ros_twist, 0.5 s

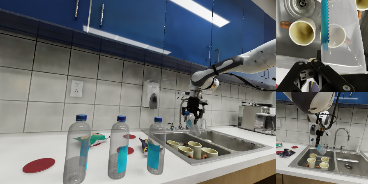R 584 -203 145, -2 19 -98, -98 -19 -1, 66. Camera 32 441 271, 91 -40 6, -40 -91 8

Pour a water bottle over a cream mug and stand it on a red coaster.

twist: {linear: {x: 0.005, y: -0.031, z: -0.075}, angular: {x: -0.77, y: -0.13, z: 0.00}}
gripper: {position: 0.026}
